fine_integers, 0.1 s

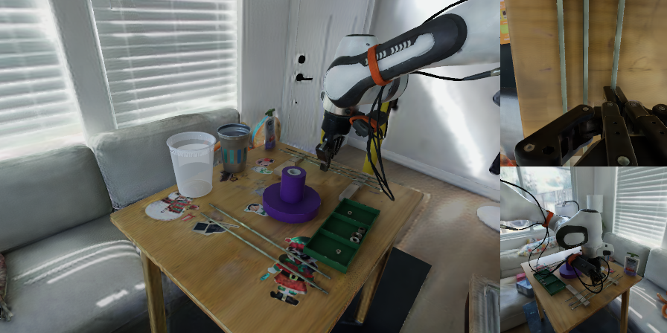R 536 -211 28, 9 -1 -100, 20 98 1, 5. Camera 380 534 424, 41 -77 -48, -88 -48 2
53567,-21108,2789,3092,30387,-18,513

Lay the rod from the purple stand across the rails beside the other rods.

53624,-21207,2998,2971,30486,-144,41
